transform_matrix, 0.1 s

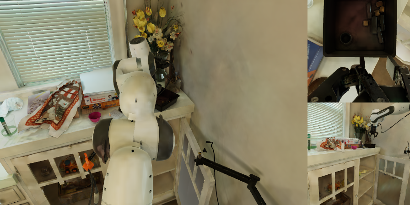R 640 -527 131, 12 -33 -94, -98 -21 -5, 41. Camera -123 -2 718, 67 -46 -58, -57 -82 0
matrix: 0.175 -0.977 0.120 0.640 -0.922 -0.206 -0.329 -0.527 0.346 -0.053 -0.937 0.131; gripper: 0.041

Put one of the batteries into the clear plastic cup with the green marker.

matrix: 0.173 -0.975 0.137 0.647 -0.920 -0.210 -0.330 -0.535 0.351 -0.069 -0.934 0.132; gripper: 0.040
